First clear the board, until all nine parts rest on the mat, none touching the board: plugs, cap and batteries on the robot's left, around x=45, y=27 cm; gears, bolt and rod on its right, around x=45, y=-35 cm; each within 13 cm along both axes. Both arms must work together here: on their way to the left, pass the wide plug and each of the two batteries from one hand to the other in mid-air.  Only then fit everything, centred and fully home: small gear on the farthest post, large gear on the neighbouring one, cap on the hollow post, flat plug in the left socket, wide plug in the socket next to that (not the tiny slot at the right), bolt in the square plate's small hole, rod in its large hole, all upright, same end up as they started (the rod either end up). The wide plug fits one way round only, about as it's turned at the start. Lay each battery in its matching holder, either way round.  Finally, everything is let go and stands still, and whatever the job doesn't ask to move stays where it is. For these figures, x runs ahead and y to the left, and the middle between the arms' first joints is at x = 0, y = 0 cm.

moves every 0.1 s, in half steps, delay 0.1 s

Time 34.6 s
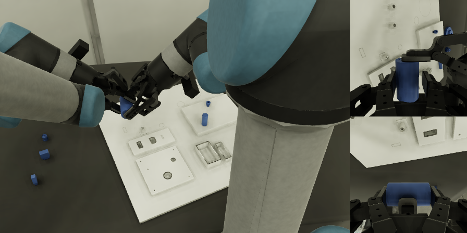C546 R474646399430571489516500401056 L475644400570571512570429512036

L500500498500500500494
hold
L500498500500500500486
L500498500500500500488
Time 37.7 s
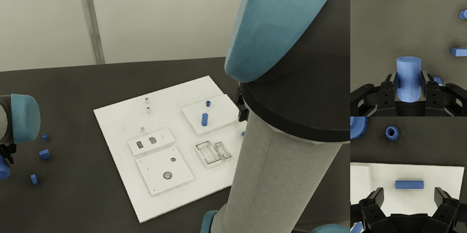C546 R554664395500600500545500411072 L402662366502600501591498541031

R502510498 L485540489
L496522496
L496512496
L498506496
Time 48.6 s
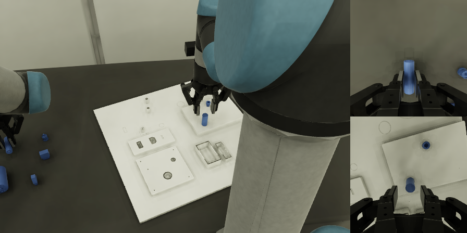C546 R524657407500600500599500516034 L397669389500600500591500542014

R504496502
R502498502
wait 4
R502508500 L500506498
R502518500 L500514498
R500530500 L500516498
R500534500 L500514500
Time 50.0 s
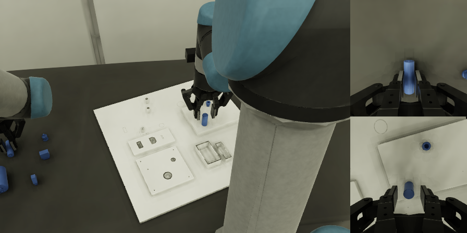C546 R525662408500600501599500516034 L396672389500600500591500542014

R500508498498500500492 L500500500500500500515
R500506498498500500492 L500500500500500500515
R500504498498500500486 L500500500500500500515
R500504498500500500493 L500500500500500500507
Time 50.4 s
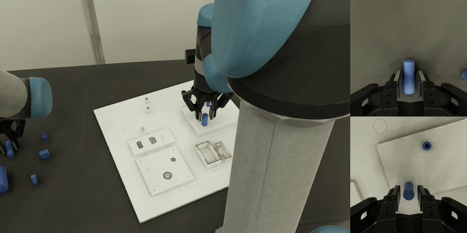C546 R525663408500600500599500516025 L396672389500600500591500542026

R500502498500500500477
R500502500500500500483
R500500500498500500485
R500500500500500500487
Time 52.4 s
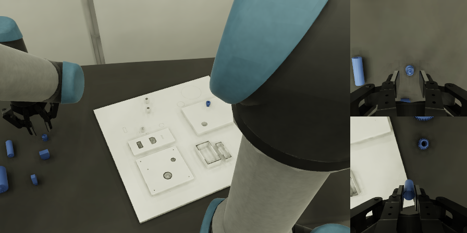C546 R569655391500600499599500516015 L416665398500600500591500542029

R574536472
R535540488
R514532493
R500516500
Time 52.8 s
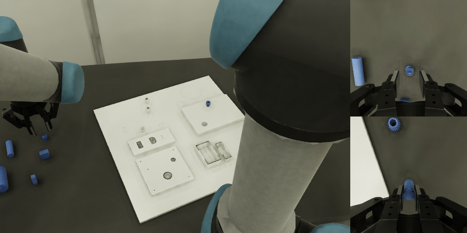C546 R581660387500600500599500516015 L416666398500600500591500542029

R498508498
hold
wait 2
R500506500
R500512500
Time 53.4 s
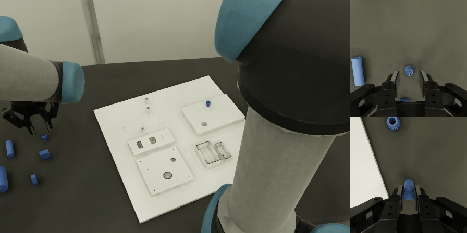C546 R581662387500600500599500516015 L417665398500600500591500542029

R500516498
R500514498
R500510498
R500506498
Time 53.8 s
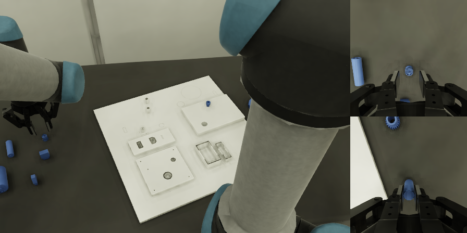C546 R581664386500600500599500516015 L417665398500600500591500542029

hold
hold
R500500500500500500515
R500500500500500500515
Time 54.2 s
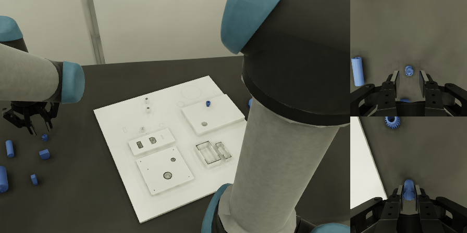C546 R581665386500600500599500516015 L417665398500600500591500542029

R500500500500500500515
R500500500500500500506
hold
hold
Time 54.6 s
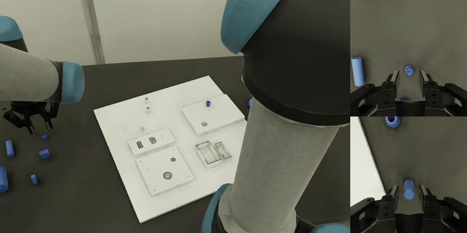C546 R581665386500600500599500516030 L417665398500600500591500542029

R500480500
R500458500
R479448517
R458454533
R418472563
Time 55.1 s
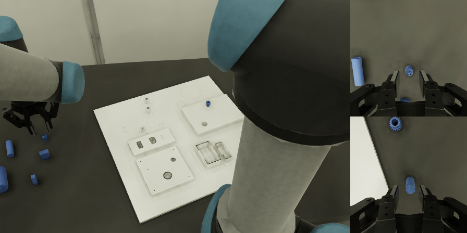C546 R579659387500600499599500516030 L417665398500600500591500542029

R397484582
R376496595
R378498595
R376498593
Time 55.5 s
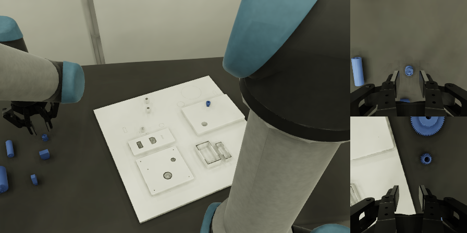C546 R561656401500600500599500516030 L417665398500600500591500542029

R376496595
R380498589
R389500583
R414516563
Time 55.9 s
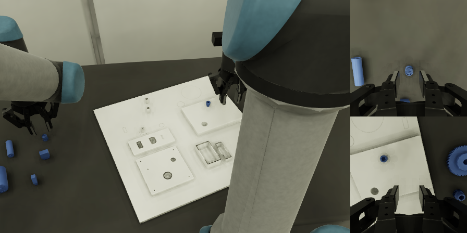C546 R539656418500600500599500516030 L417665398500600500591500542029

R433528550
R464534524
R483528513
R498516502
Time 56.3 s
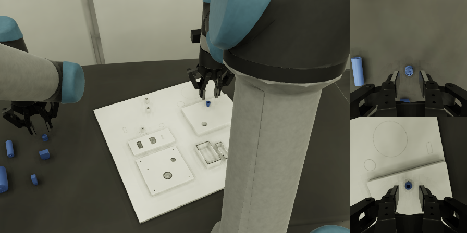C546 R529660425500600500599500516030 L417665398500600500591500542029

R498508502
hold
hold
R498512500
R498522498
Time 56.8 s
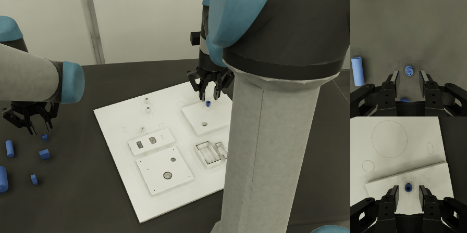C546 R529662426500600500599500516030 L417665398500600500591500542029

R498528498
R498524498
R498516500
R498512498
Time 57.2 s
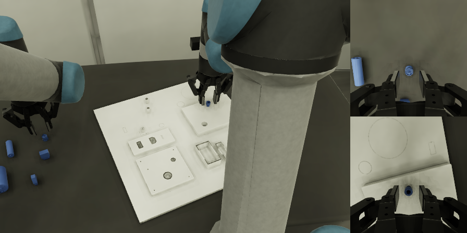C546 R529666426500600500599500516030 L417665398500600500591500542029

R498506498500500500492
R498502498500500500492
R498500500500500500487
R498498500500500500493
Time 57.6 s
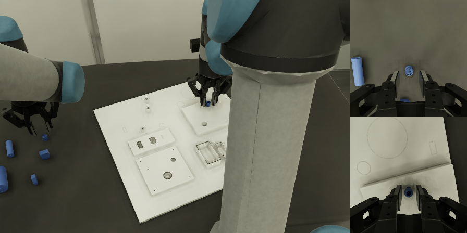C546 R529667425500600500599500516021 L417665398500600500591500542029

R498498500500500500479
R500498500500500500484
R500498500500500500485
R500498500500500500489
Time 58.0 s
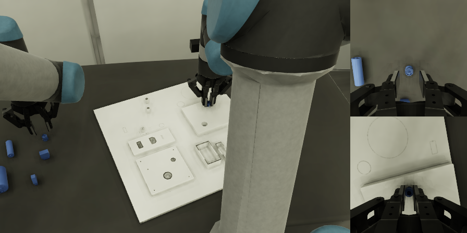C546 R528667425500600500599500516011 L417665398500600500591500542029

R500498500500500500489
R500498502500500500489
R500484502
R500472500
R500448500
R500432500
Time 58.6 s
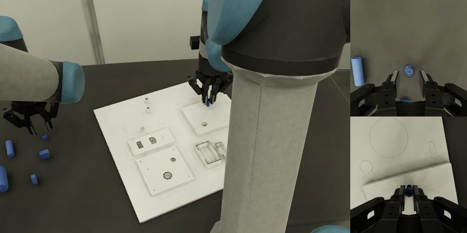C546 R529664425500600499599500516011 L417665398500600500591500542029

R544432477
R585444451
R625470429
R631484424
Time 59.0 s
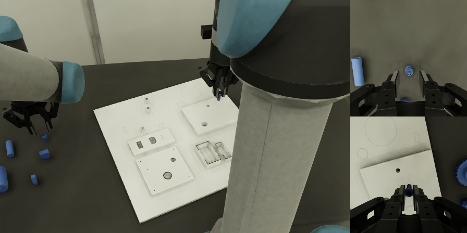C546 R538653420500600499599500516011 L417665398500600500591500542029

R637500420
R639500420
R629516426
R621528429
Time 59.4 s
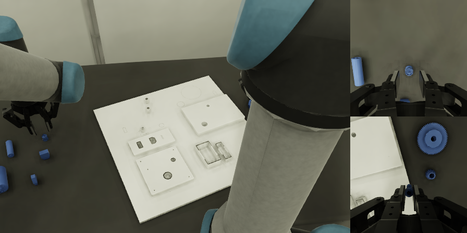C546 R562653406500600500599500516011 L417665398500600500591500542029

R577554455
R544568475
R510562493
R506546494
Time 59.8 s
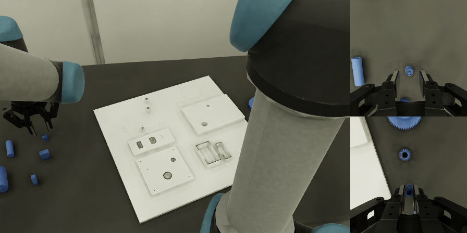C546 R574662398500600500599500516011 L417665398500600500591500542029

R502520498
R502512498
R502504498
hold
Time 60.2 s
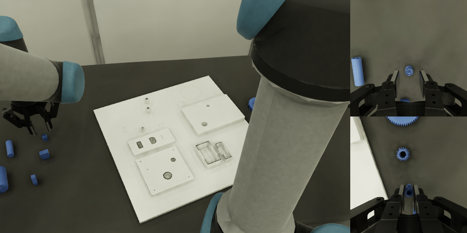C546 R575665398500600500599500516011 L417665398500600500591500542029

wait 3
R500508498
R500514498
R500516498
R500514498
R500510498
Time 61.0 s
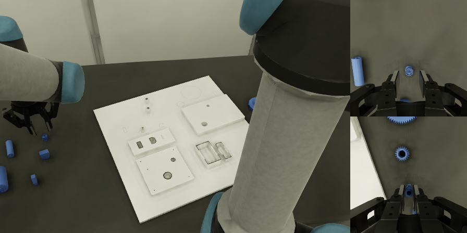C546 R575668398500600500599500516011 L417665398500600500591500542029

R500508498
hold
hold
R500500500500500500515
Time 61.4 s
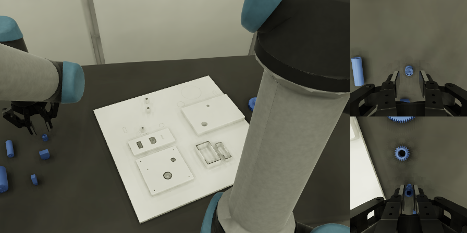C546 R575669398500600500599500516011 L417665398500600500591500542029

R500500500500500500515
R500500500500500500515
R500500500500500500505
hold
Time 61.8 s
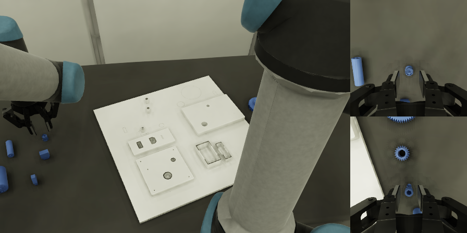C546 R575669398500600500599500516026 L417665398500600500591500542029

hold
R500484500
R500470500
R495446520
R491436542
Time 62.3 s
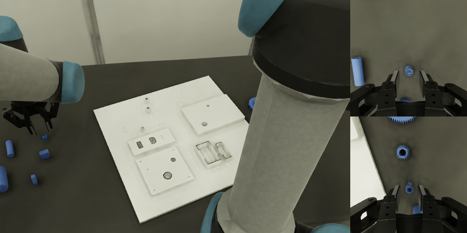C546 R575666398500600499599500516026 L417665398500600500591500542029

R480444591
R471464620
R466492636502500500524
R468506624502500500524
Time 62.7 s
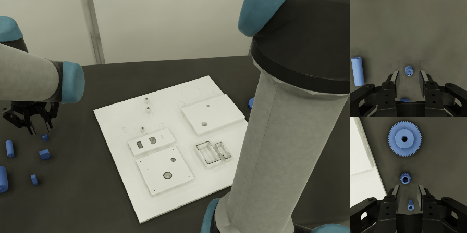C546 R572658410500600499599500516026 L417665398500600500591500542029

R476528591500500500522
R482540565500500500509
R490540529
R495530516
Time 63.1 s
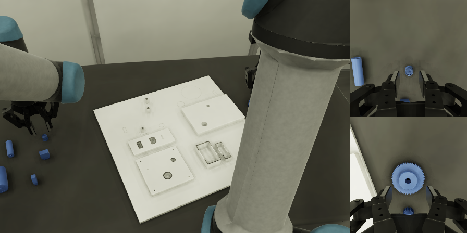C546 R568663429500600500599500516050 L417665398500600500591500542029

R498514504
R496506502
hold
hold
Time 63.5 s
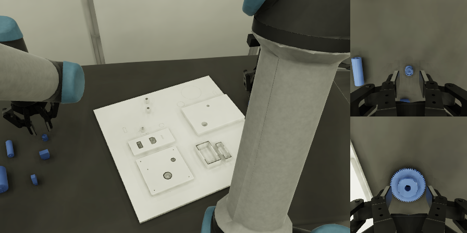C546 R567666430500600500599500516050 L417665398500600500591500542029

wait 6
R500508502 L500510500
R500518502 L500520500
R500524500 L500530498
R500522498 L500530498
R500516498 L500524498
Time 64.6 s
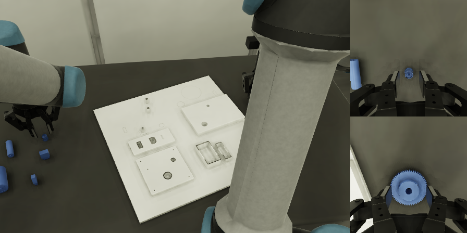C546 R567668430500600500599500516050 L417669398500600500591500542029

R500512500 L500518500
R500508500500500500491 L500512498
R500506500500500500491 L500510498
R500502498500500500485 L500506498500500500495
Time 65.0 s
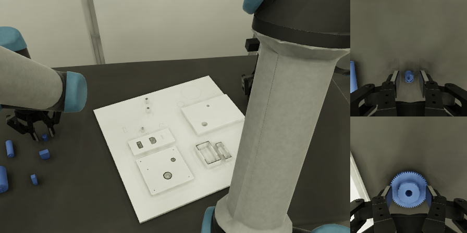C546 R567670430500600500599500516045 L417672398500600500591500542029

R500502498498500500492 L500502500500500500495
R500502498498500500477 L500500498500500500488
R500500500500500500483 L500500498500500500492
R500500500500500500483 L500500500500500500476
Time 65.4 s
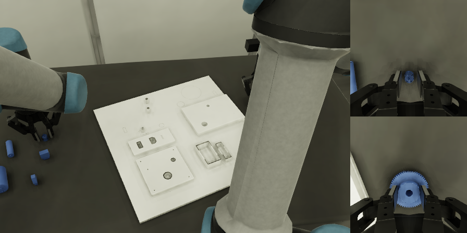C546 R567670430500600500599500516032 L417672398500600500591500542020

R500500500500500500486 L500498500500500500483
R502500500500500500486 L500498500500500500484
R500500500500500500486 L500498500500500500488
L500498500500500500488
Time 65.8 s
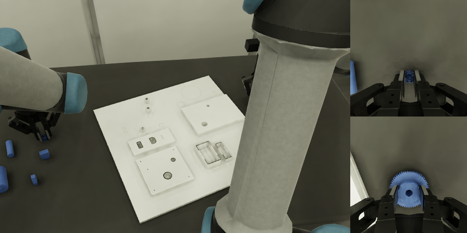C546 R567670430500600500599500516031 L417672398500600500591500542012

L500498500500500500488
hold
R500486500
R500472500
R470448496
R440434494
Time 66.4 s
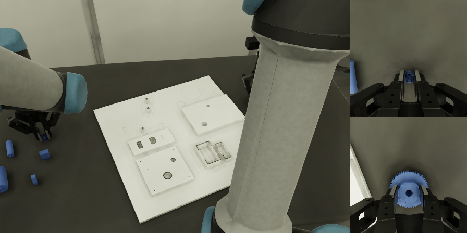C546 R566667430500600499599500516031 L417672398500600500591500542012

R390444491
R364462490
R345482486
R345486486
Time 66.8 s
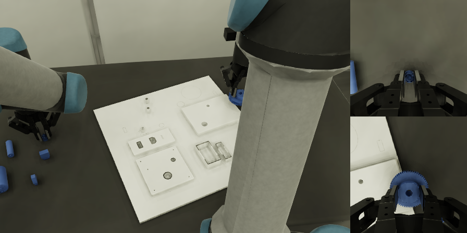C546 R547660428500600499599500516031 L417672398500600500591500542012

R345490486
R343492486
R343492486
R343494486
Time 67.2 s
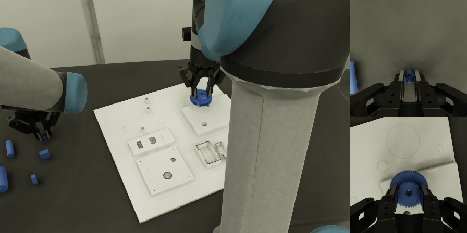C546 R519658425500600500599500516031 L417672398500600500591500542012

R351494487
R359496485
R388512489
R414526491
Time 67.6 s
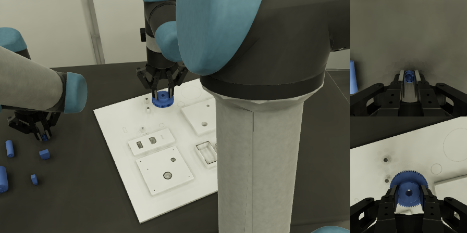C546 R493657422500600500599500516031 L417672398500600500591500542012

R456534497
R480530499
R498518502
R498508500
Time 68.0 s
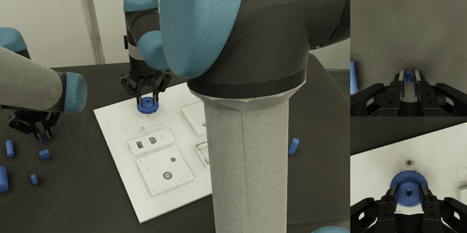C546 R485662422500600500599500516031 L417672398500600500591500542012

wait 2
R500502500
R502504500
R502506500
R500506500
R500508500
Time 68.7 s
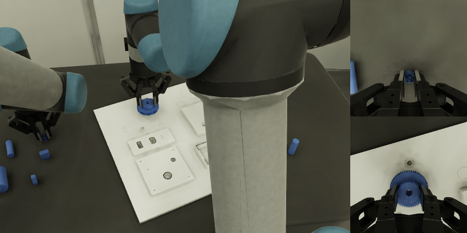C546 R485663422500600500599500516031 L417672398500600500591500542012

R500508500
R502506500
hold
hold
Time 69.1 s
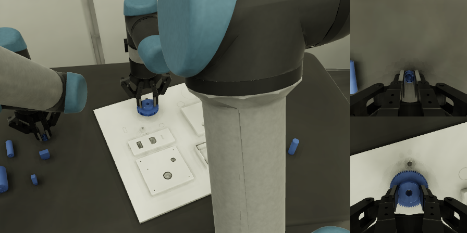C546 R485664422500600500599500516031 L417672398500600500591500542012

hold
R500508500
R500516500
R500522500
R502520500
R502514500
R500510500
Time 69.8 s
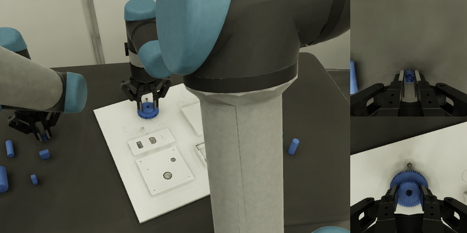C546 R485668422500600500599500516031 L417672398500600500591500542012

R500506500
hold
R500500498500500500514
R500500498500500500512
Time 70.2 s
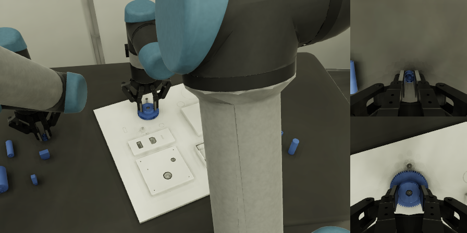C546 R485669422500600500599500516031 L417672398500600500591500542012

R500500498500500500512
hold
hold
hold
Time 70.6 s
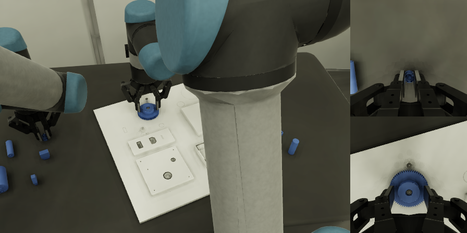C546 R485669422500600500599500516043 L417672398500600500591500542012

R500484500 L500488500
R500470500 L500474500
R538458496 L528450504
R575456493 L556438505
R623468487 L606446508
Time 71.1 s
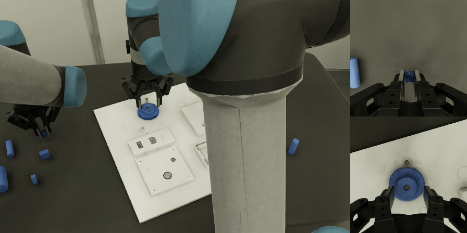C546 R489664421500600500599500516043 L419666398500600500591500542012

R643480487 L632466510
R659492484500500500490 L652484511
R659490484500500500490 L652490511
R657492482500500500492 L652492509
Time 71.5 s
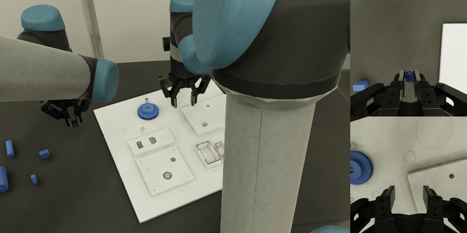C546 R514661418500600499599500516037 L442660400500600500591500541012

R657492484 L652494509
R657492484 L644498509
R659492484 L636502510
R653492483 L606518506
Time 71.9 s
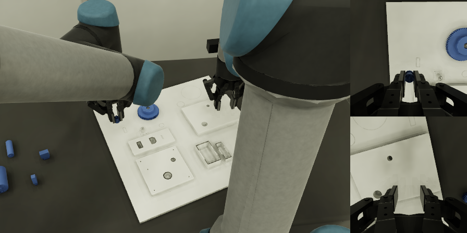C546 R542660415500600499599500516033 L469658402500600501591500541012

R647494483 L580532505
R615510487 L538540500
R591524490 L516536501
R546532495 L500524500
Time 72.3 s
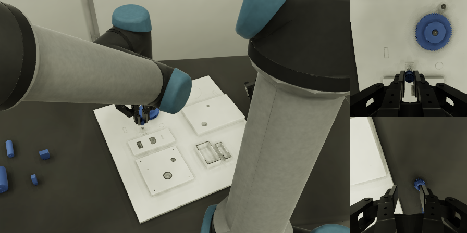C546 R566661412500600499599500516033 L482662403500600500591500541012

R522530497 L498516500
R500518500 L498508498
R500508500 L498508498
L498508498
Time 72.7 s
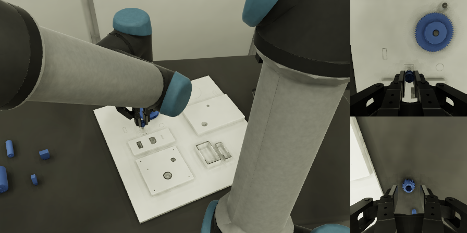C546 R570665411500600500599500516033 L482664403500600500591500541012

L498506500
hold
hold
L498504500
